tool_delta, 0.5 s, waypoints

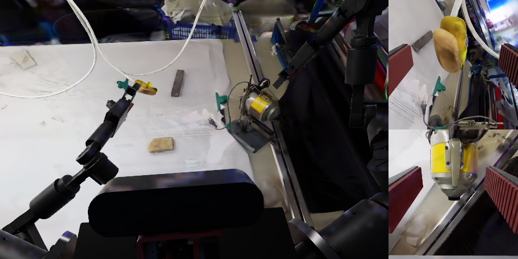R 326 628 738, -22 94 26, 76 0 65, 64. L -236 664 713, 17 27 95, 45 -88 17, 85. Camera 1054, -1 78 63, 100 1 0

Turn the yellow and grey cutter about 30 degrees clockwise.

R498502532500500500475 L500500500500500500501
